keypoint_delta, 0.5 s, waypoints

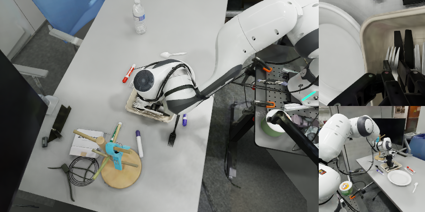R 9 862 489, 18 93 33, -42 38 -83, 20. Camera 893, -1 89 47, 100 1 0

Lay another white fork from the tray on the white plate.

R497502501499499503495502496
